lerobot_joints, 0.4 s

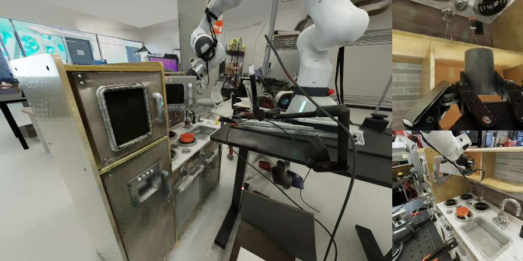R joints 33 26 -14 -120 146 158 -146, 634 209 321, 69 40 -61, -47 88 5, 43. Camera 41 832 428, 53 -76 -38, -82 -57 0
{"j1.pos": 32.6, "j2.pos": 25.9, "j3.pos": -14.4, "j4.pos": -120.2, "j5.pos": 146.5, "j6.pos": 158.3, "j7.pos": -146.5, "grip.pos": 49}

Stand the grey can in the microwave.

{"j1.pos": 37.2, "j2.pos": 28.1, "j3.pos": -18.5, "j4.pos": -119.2, "j5.pos": 149.6, "j6.pos": 158.8, "j7.pos": -148.6, "grip.pos": 3}
